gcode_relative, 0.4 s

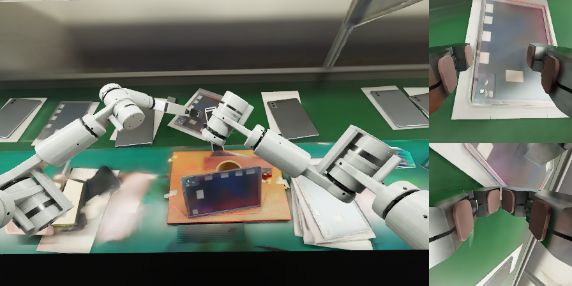R 710 -2 17, 72 -1 -69, 69 13 71, 14. L 777 120 30, 56 -39 -73, -47 -88 11, 102. Base. Head 0 54. Camera 63 -1 748, 59 0 -81, -1 -100 -1

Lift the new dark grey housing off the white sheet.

T1 G91 G1 X0.0 Y0.0 Z0.0 A0.0 B0.0 C0.0 S13.4
T2 G91 G1 X-0.8 Y-3.1 Z-0.7 A0.1 B-0.2 C0.1 S102.0
